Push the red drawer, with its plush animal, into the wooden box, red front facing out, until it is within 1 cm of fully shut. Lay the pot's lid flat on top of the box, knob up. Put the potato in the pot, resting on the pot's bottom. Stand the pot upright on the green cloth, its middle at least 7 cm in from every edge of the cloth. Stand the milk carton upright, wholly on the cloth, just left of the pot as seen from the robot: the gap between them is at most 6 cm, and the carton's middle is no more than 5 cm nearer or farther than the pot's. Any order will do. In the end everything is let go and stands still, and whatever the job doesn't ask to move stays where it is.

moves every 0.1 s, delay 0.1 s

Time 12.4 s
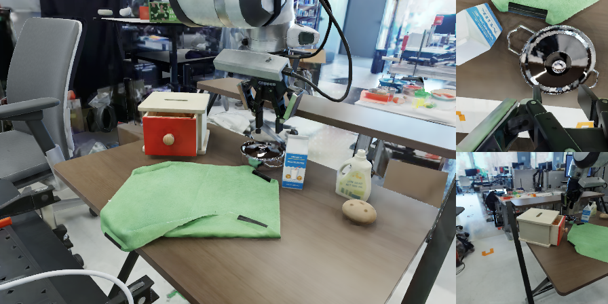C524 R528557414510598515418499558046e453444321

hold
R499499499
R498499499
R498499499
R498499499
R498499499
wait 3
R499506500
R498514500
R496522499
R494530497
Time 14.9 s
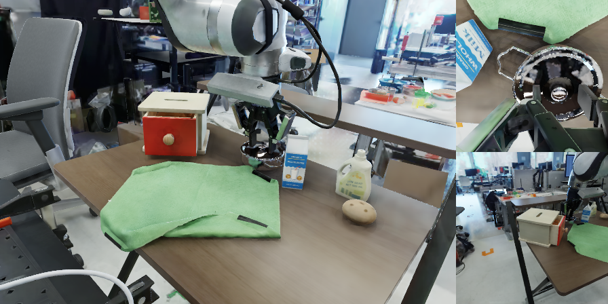C524 R525568413509598515419499558046e454447322

R500498499
R500498498
R500498499
R500498499
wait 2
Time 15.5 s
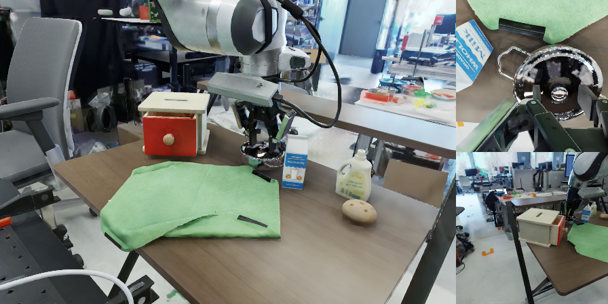C524 R525567413510598515419499559046e454447322

hold
hold
hold
R500500500500500500460
R500499500500500500460
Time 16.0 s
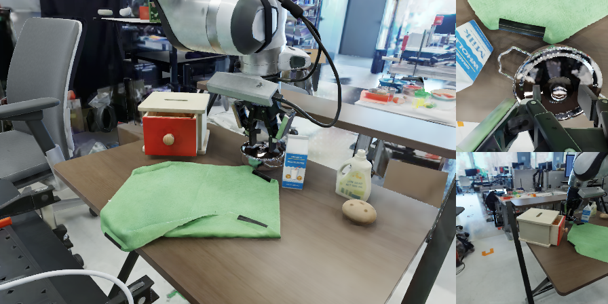C524 R525567413510598515419499558045e454447322

R500499500500500500460
R500499500500500500466
R500499499500500501475
R499499499500500501483
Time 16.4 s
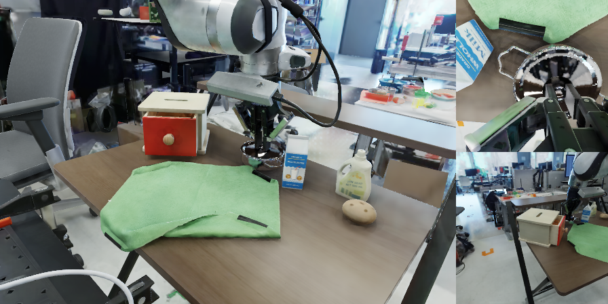C524 R525567413510598515419499558018e454446322

R497490498500500501483
R495480496500500501483
R487460495
R479443494
R464433499
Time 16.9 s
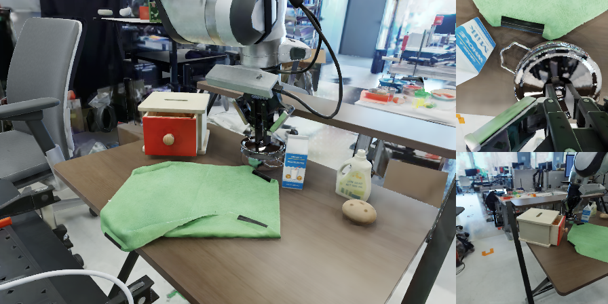C524 R524562413511598515419500558017e452442321

R452429504499499502490
R438439514499492502490
R429451521499484502490
R425469530499479502490
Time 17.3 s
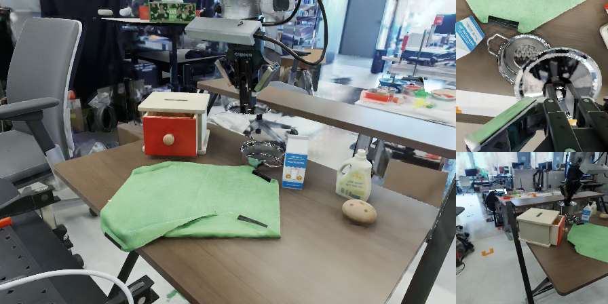C524 R509540417510598516416500554017e444428317

R426483534499475501490
R431496539499474501490
R436504543499473500490
R447514541499475500490
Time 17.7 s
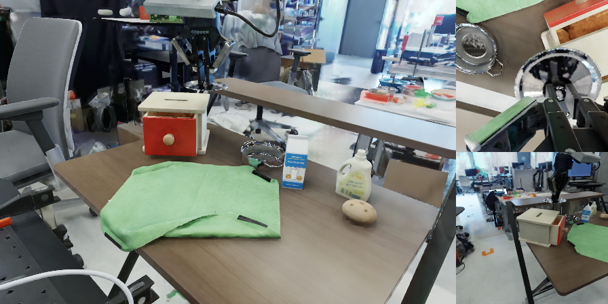C524 R489535427506598517406499535017e438424318

R456522541500477501490
R474528529500483501490
R489531520500487501490
R501523514501492501490
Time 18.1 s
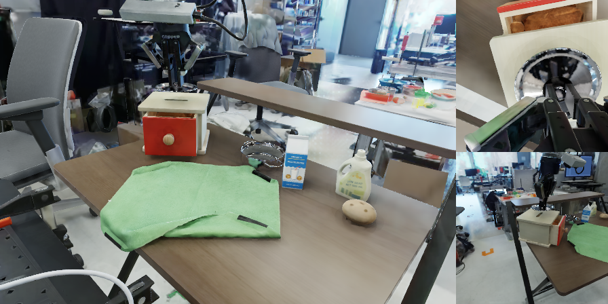C524 R473540434502599516401500515017e436426322

R505514514502495501490
R507505515503497501490
R507501516503497500490
R506501516503498500490
